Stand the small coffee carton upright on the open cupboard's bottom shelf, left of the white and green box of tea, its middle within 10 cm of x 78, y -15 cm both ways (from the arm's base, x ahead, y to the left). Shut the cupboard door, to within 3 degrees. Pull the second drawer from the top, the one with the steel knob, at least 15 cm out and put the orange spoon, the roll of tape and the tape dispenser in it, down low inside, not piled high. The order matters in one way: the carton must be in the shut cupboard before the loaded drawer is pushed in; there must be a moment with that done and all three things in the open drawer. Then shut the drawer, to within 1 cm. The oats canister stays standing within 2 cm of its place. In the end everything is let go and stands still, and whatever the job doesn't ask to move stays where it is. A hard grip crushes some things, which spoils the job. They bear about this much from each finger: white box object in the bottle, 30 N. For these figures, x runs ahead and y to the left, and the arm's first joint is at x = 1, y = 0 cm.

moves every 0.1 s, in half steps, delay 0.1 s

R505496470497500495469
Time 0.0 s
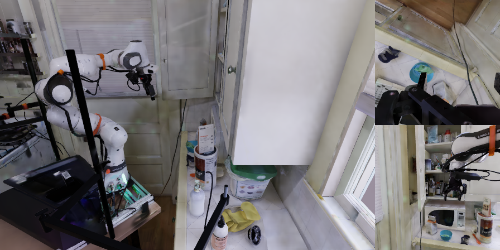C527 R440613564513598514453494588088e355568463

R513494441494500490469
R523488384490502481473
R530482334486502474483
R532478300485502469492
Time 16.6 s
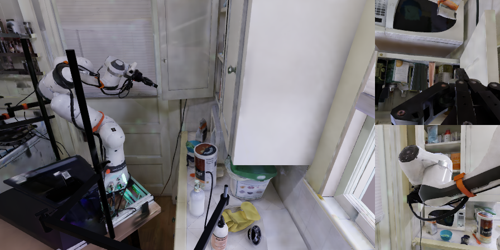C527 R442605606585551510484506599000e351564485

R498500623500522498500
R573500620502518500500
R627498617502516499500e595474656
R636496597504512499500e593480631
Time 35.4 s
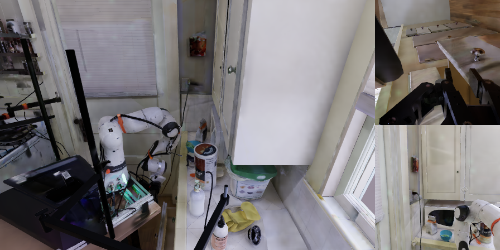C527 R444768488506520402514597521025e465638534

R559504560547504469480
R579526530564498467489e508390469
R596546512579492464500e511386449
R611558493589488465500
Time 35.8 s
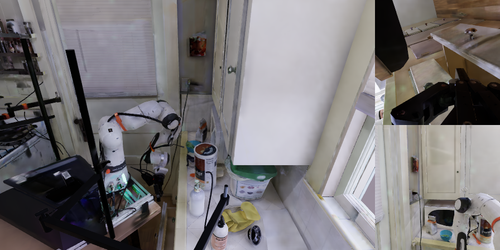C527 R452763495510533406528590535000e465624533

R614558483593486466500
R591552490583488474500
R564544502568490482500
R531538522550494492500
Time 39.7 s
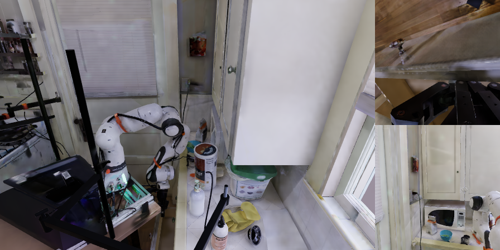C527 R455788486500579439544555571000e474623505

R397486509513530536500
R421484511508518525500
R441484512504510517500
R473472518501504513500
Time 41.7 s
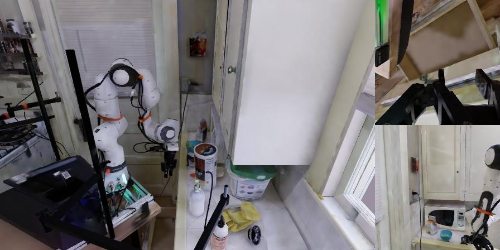C527 R470714502493594465551533579046e418555500

R612406547554486458500
R608436538554486458500
R604460530550484457500
R589490516527476457500
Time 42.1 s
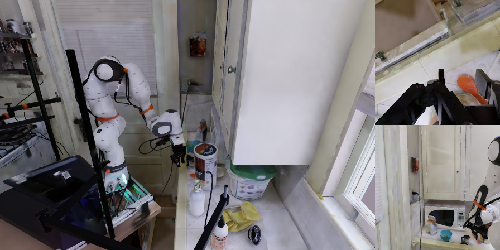C527 R489700510517598493551497586046e405552501

R576512511505470454500
R552528505491472463500
R531536500484476473500
R513530497487484486500
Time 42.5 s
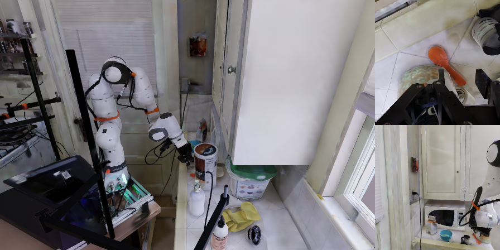C527 R502698512540592504537480591046e413554500

R505520497491490494500
R503510497494494499500
R503502497496496499500
hold
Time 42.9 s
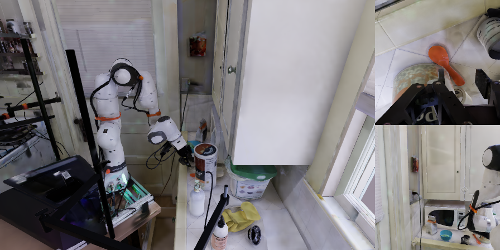C527 R503701512544590502533482593046e420556502

hold
hold
hold
hold
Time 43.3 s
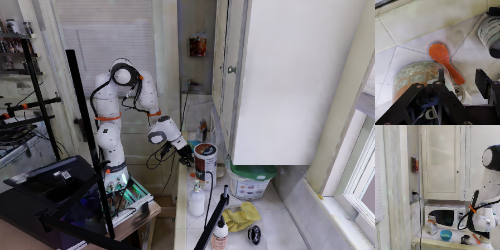C527 R503701512544590502531483593046e420556503

hold
hold
R498510500496496501500
R499516498492490500500
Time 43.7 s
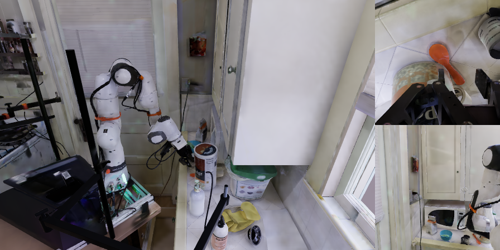C527 R503701512544590501531483594046e420556503

R501528496484480498500
R504538493478474497500
R505548489476470496500
R508552485474470496500
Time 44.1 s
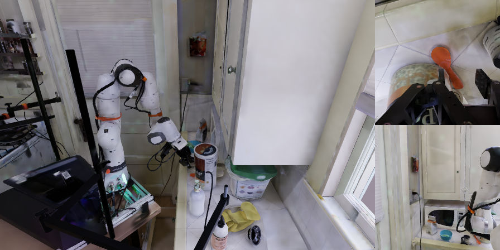C527 R503704512545590499522490597046e424558505

R513552483478474497500
R517550482480476497500
R521546481486482498500
R525540482490488499500
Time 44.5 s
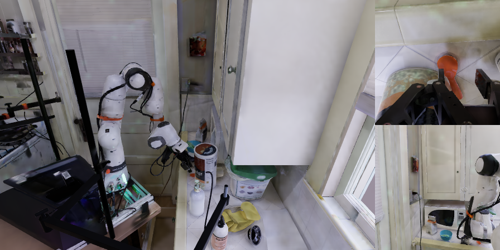C527 R503711510546589496509500600046e433563508

R522530485494492500500
R521524489496494501500
R518518492498494501500
R516516494
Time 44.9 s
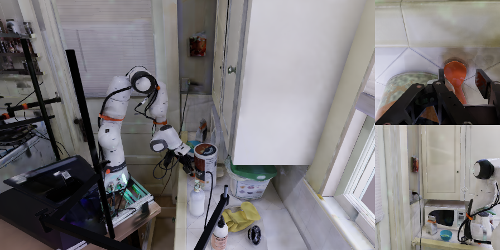C527 R505716508545589494505504600046e439567509

R512512495
R508512494
R506512493
R505510495
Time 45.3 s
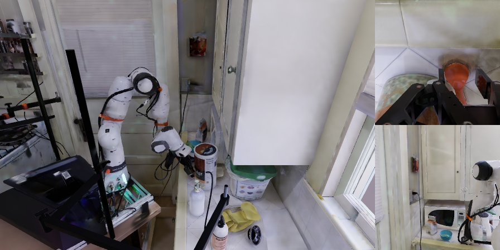C527 R506718508544590494504505600046e442568510

R505508495
R505504495
R505502495
R505500495
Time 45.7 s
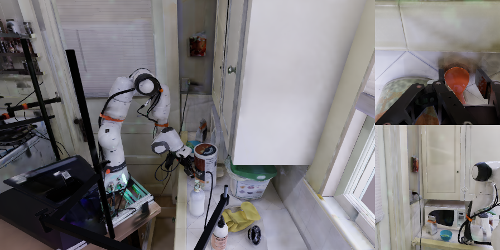C527 R506720508544590493504506600046e443569510

R505500495
R503500495
R501500496
hold
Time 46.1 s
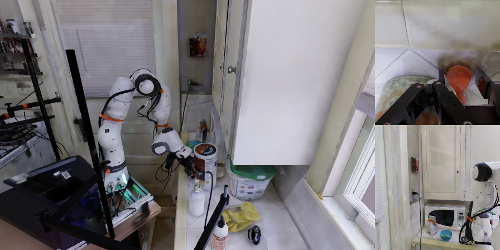C527 R507720507544589494502505600046e443570509

hold
hold
hold
hold
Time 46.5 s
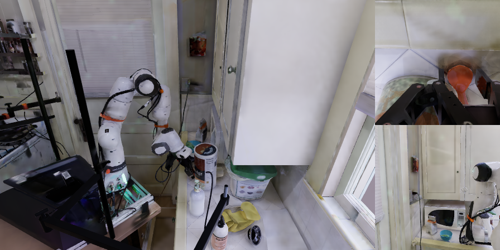C527 R507720507545589494503505600046e444570509

R498498501500498500460
R498498501500498500460
R498500501500500502460
R496502499500500502467
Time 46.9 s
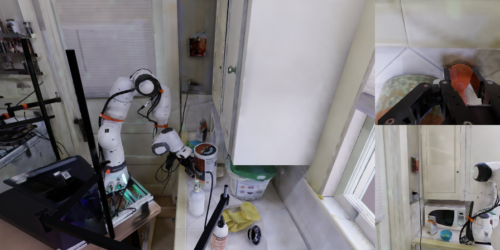C527 R508720507545589495503504600033e444570509

R496502499500500502468
R496502499500500502468
R496502499
R496502499
R496502499
R496502499
R484490506502502507490
R472478512506502510490
R448454526512504518490
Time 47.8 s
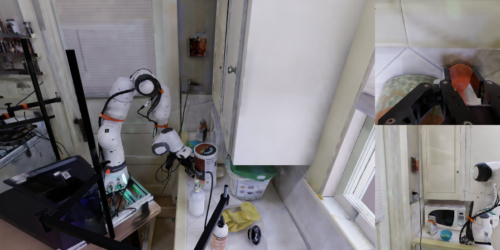C527 R507720507544589495503504600032e442569509

R429432538517504523490
R432422541518504519490
R442420535517502515490
R463436517511502507490
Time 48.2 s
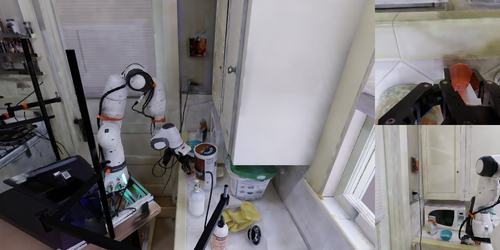C527 R499715512534594500505498600032e433562506

R476454504505502503490
R490470499
R497480503
R501484504
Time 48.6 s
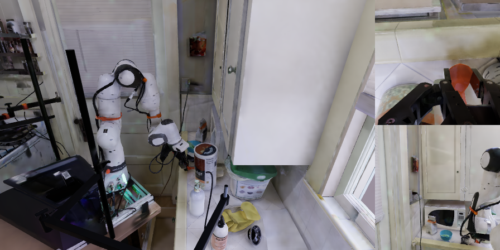C527 R495710513531595502505496600032e424557503

R503486505
R503486505
R501488502
R500492500
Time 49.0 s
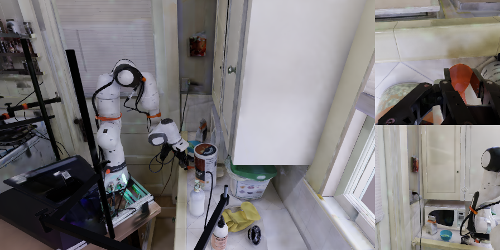C527 R496709514531595503506495600032e423557503

R498496500
hold
hold
hold
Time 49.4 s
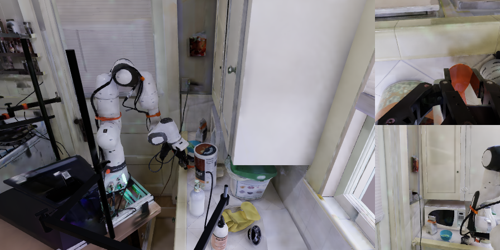C527 R495708513532595503506495600032e421556503

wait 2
R497504505500504498490
R492504508499508498490
R481506518495518495490
R474506529493522494490
R470508536490524491490
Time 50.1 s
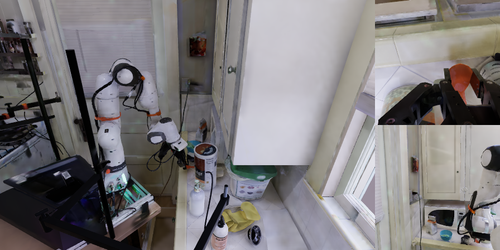C527 R493709515531595501513494599032e420556505

R471508534486526490490
R469510525486530488490
R466512514485534488490
R448510503486540488490
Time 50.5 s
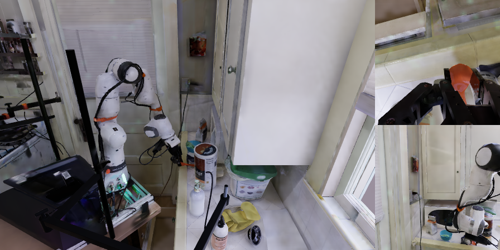C527 R485709522533594496528494596032e417557514

R429508496488546489490
R403504492491554487490
R380498492495562486490
R369504481495566486490
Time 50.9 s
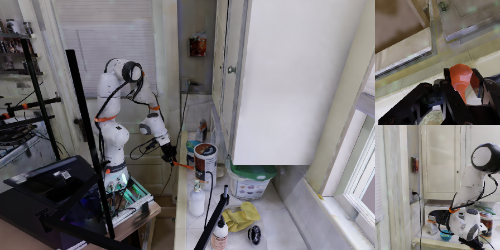C527 R473710525534593488550493586032e415559521

R361510469495566486490
R381532449490562491490
R399552433485556494490
R432584411477550500490e515576628
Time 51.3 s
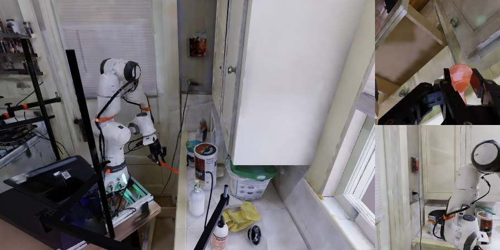C527 R454712525531593481574489566032e410560528

R455612394471544507490e528606651
R481640382468536512490
R501658372463530515490
R515666368463526515490
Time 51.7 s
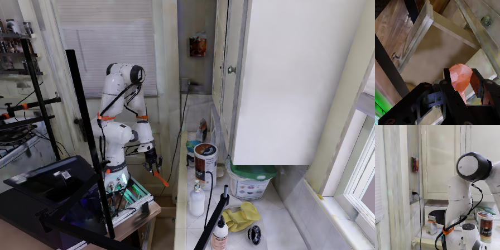C527 R445727515519593470587498549032e415570542

R521672369467524516490
R531676384477522517490
R541676395488518515490
R549670413501512513490
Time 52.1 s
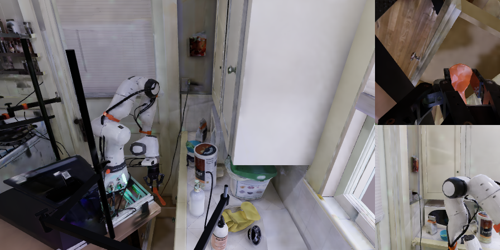C527 R445749500503591458591514538032e434592551

R548664425510506511490
R546658441521502507490e663648354
R545652454527498507490e637636333
R540642465530496505490
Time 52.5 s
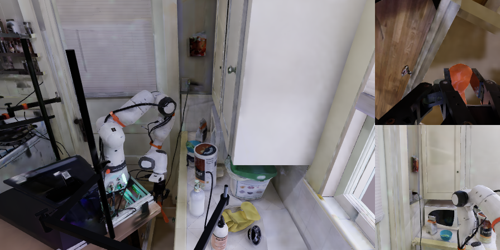C527 R451770492493594466591520535032e460611536

R537636468528496505490
R533626475524494502490
R528618478518492501490
R519608482510492501490e517602440
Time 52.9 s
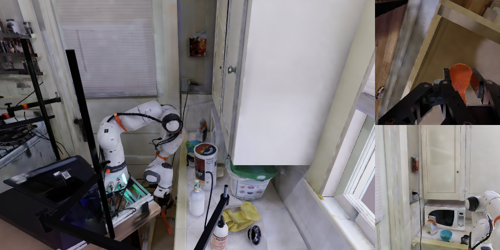C527 R457787488489598481591517537032e473623513

R512600485504490499490
R505592487500490500490
R502586486498490501490
R498570485498492501490
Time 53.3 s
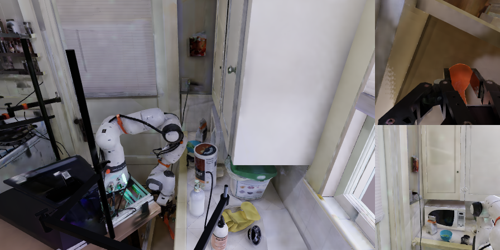C527 R460798488490599486591515538032e475633505

R496556483498492501490
R494542482498492501490
R490532481497492503490
R488528481497492503490
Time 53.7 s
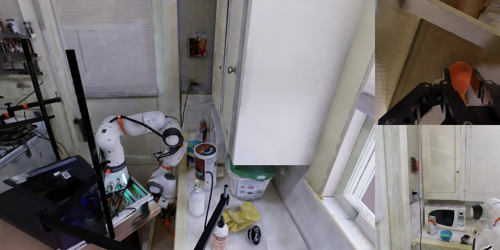C527 R461803488490599487591514538032e474638505

R488524481495492503490
R486522480495492503514
R486522480495492503514
R486520480495494503514
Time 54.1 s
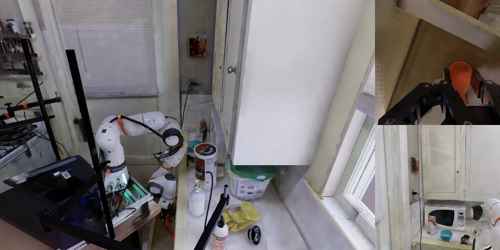C527 R461804488490599486591515539035e474639505

R491514485496496501507
R496508491
hold
R504496501
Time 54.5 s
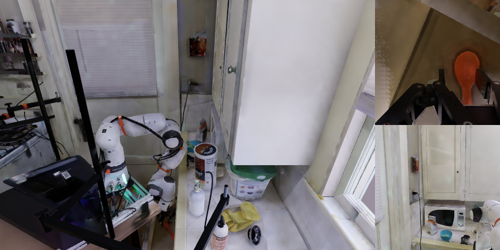C527 R459807486489598485590516541046e474642505

R504492501
R504492501
R502492500
R502492500
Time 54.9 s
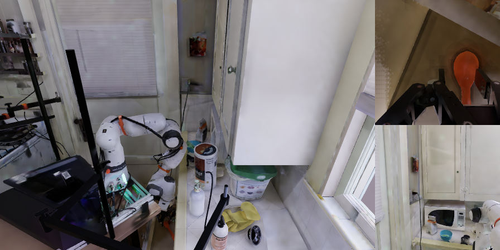C527 R460807486489598484590517541045e474642506

R502494500
R502494500
R501494502
R500494502
R500494502
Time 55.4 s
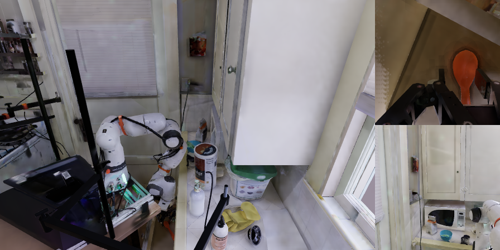C527 R460806486490598484590516541045e474642506

R498496501
R496496501
R496496501
R496498501
hold
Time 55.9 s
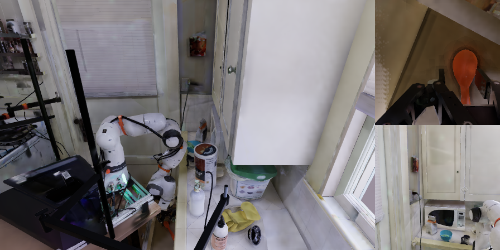C527 R460806486489598484590516541045e474642506

hold
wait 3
R504484499498496500500
R506470500494492499500
R506432508487484501500
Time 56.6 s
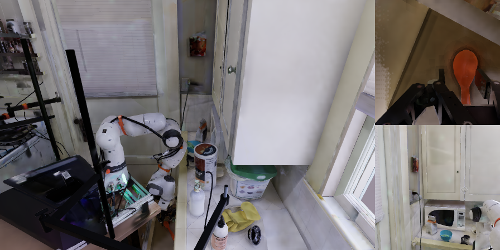C527 R460805486490598484590516541045e474641507

R506400518479480501500
R497366543474476506500
R489340567471476507500
R478326587472482512522
